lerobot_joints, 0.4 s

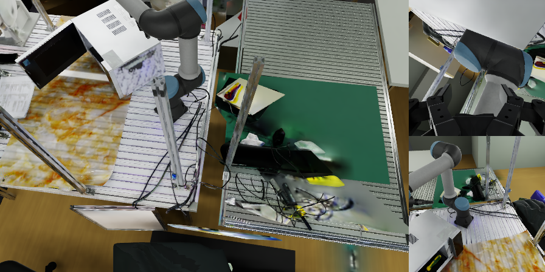R joints -191 -89 -99 -142 102 -22, -124 -202 350, 36 79 -50, -90 14 -42, 65. Camera 543 753 1472, -33 -31 -89, -68 74 0
{"j1.pos": -190.9, "j2.pos": -88.9, "j3.pos": -98.6, "j4.pos": -142.1, "j5.pos": 101.7, "j6.pos": -22.0, "grip.pos": 77}

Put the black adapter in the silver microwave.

{"j1.pos": -214.8, "j2.pos": -89.3, "j3.pos": -107.2, "j4.pos": -144.8, "j5.pos": 96.6, "j6.pos": -22.5, "grip.pos": 90}
